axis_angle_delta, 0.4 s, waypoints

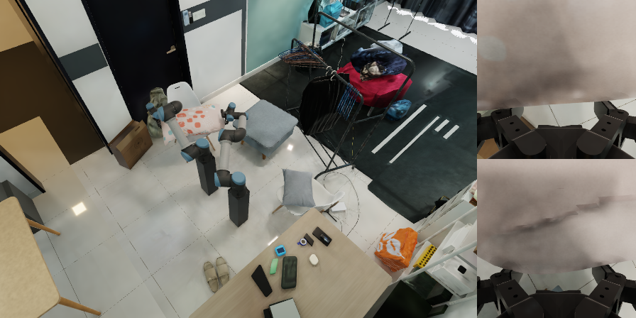R 497 554 532, -14 33 -93, 47 85 23, 82. L -77 957 550, 14 -7 -99, -42 -91 0, 85. Camera -817 -1176 2728, 39 45 -80, 75 -66 0

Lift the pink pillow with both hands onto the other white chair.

right position: -0.6 0.6 -0.5; rotation: 0.33 0.10 0.94 0.5; gripper: 8.2
left position: -0.1 0.1 -0.7; rotation: -0.22 -0.73 -0.65 0.7; gripper: 8.5
